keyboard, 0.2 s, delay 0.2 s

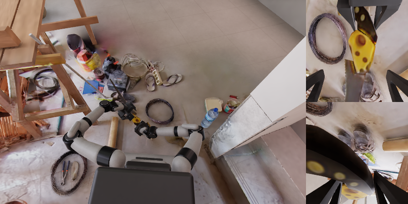R -76 1180 511, -28 67 68, -69 36 -63, 43. L -138 1082 555, 43 90 5, -71 37 -61, 86. Camera 1415, 2 85 52, 100 -3 0

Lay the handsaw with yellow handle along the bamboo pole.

R> x43 L> d4 f11 s1
